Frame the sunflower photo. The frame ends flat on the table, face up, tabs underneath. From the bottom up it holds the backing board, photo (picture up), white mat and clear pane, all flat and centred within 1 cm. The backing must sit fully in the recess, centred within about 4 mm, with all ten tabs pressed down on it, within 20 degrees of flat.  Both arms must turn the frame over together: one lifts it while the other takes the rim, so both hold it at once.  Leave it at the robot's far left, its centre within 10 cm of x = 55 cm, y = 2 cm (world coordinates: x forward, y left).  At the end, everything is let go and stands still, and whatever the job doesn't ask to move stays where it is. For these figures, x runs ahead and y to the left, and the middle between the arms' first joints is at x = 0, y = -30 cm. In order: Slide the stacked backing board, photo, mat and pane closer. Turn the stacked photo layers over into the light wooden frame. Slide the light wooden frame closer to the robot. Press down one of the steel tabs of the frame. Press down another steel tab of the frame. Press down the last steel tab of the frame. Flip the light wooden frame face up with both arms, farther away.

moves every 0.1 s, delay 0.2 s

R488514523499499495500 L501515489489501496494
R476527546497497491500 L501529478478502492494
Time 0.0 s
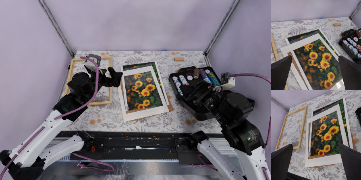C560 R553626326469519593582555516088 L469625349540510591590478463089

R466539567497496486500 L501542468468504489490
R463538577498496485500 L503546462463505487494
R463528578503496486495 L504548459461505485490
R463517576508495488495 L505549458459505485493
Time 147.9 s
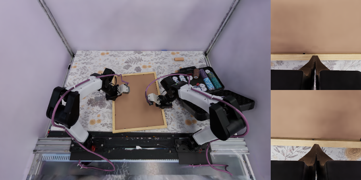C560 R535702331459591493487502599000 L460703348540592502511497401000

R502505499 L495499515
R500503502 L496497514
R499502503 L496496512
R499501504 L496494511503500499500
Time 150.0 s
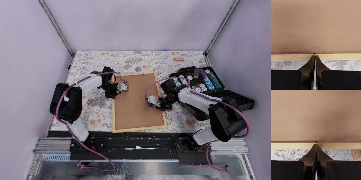C560 R536706330460592496491500600000 L458705353539592502509498400002

R507513490495500496505 L496514489495499502500
R508513490494500496505 L496512489496499502500
R508515488494500496505 L496514487495500502500
R508516486493500495505 L496516485494500503500
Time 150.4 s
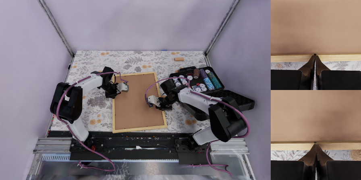C560 R536706330460592497491499600001 L458706353539592502509498400002

R509518484492500495505 L496519483493500503500
R509520482491500495505 L496521481492500503500
R509520482491499495505 L496522481492500503500
R509520482491499495505 L496522481492500503500
R509520482491499495505 L495521481492500503500
R509520482491499495505 L495521481492500503500
R509520482491499495505 L495521481492500503500
R509520482491499495505 L495521481492500503500
R509520482491499495505 L495521481492500503500
R509520482491499495505 L495521481492500503500
R509520482491499495505 L495521481492500503500
R501518482491499498505 L502520482492501500500
R493517483491498502505 L509520483493502498500
R491518483491497502505 L512521484493502497500
R488517483492497503505 L514521485493502496500
R486517484492497504505 L516522485494502496500
R484515484492496504505 L519522486494502495500
R484514484491497505505 L522522486494503494500
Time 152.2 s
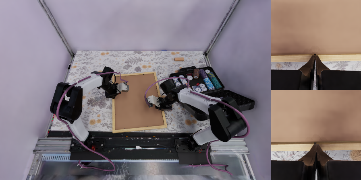C560 R535706330460592497491499600001 L458706353539592502509498400002

R481514484491496506505 L524522487494503494500
R479513485491496507500 L527521487494503493500
R476513485491495508500 L528521487495504492500
R473512485491495509500 L530521487495504492500
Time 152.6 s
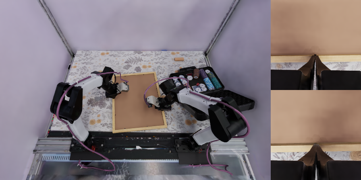C560 R535706330461592498492499600001 L459706353539592502509498400002

R471512485492494510500 L533520488495505491500
R468511485492494511500 L535519488495505490500
R466510485492494512500 L537519488495505490500
R466510485492493513500 L534519488495505490500
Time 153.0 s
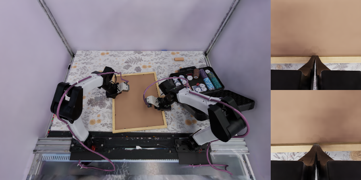C560 R534706330462592498492499600001 L459706353539592502510498400002

R466510485491493513500 L532519488495505490500
R470511486491494513500 L521518487495503492500
R474511486491495512500 L515520486495502494500
R500500500500500500500 L500500500500500500500
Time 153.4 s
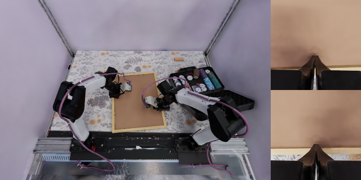C560 R529707329458591495489500599001 L465707354544590501506498400002

R500500500500500500500 L500500500500500500500
L500499499
L502500499
L502500498
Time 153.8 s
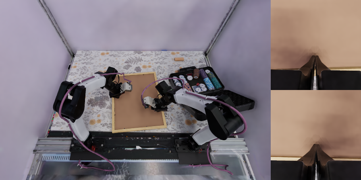C560 R528707328455589494488500599001 L465707354545589501506498400002

L502500498
L502500499
L502500499
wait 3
R501494500 L500493499
R501488500 L500487499
R503481505500501498505 L496479501500498502506
R502475510501501498505 L492472503500497505506
R508469529502504495510 L476463507500491513518
R515468542502506491509 L461455509499486521516
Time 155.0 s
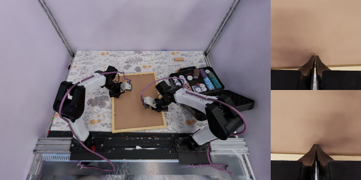C560 R529706328458591493489502599002 L465705354544590500506497400003

R523470552501508487515 L464465505499487518511
R530477553498509483509 L471478498498489513500
R525489532497505487506 L480493490497493508500
R518496513496502491500 L487496491498495505500
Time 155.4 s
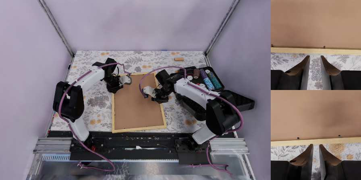C560 R531695342464593501496497600016 L460694359532595504513500401021

R512501498496499495500 L491495495500496503500
R506501497497499498500 L493495497501496502500
R502500501 L495495498501497501500
R501500503 L496496498
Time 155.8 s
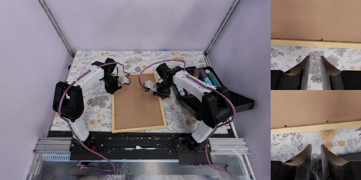C560 R536693347474597500500500600020 L457694357527596502517498401021

R500500504 L497499498
R500500504 L499503498
R499500503 L500504498
L500503498
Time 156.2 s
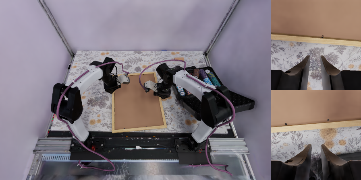C560 R536693347475597500499500600020 L456692357527596505519500402021

R498499499 L501502499
R498499499 L501502500
R498499499
R498499499
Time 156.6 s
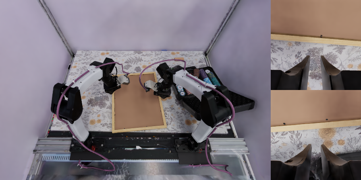C560 R537693348475597500499500600020 L456692356527596504519499402021

hold
hold
hold
hold
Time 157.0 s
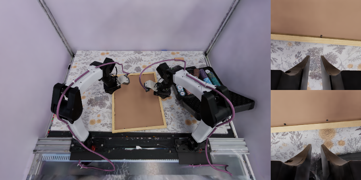C560 R536693348474597499499501600020 L456692356527596504519499402021

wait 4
R499505489500498502491 L503504486500502499494
R497510477500496505491 L506508472501502497494
R497514468500495507494 L507510461501503496495
R496515462501493509495 L511504457503504493494
R492513465503492510495 L516499462506504491495
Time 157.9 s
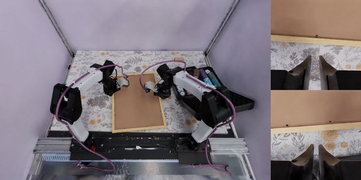C560 R537695344473596497499503600011 L455696351526597501519496402015

R488513468503492511500 L516501463505503490500
R489515476503493509496 L516504463504503490500
R491515486503495507500 L516504467503502491500
R493515492503496505500 L515503472502502491500
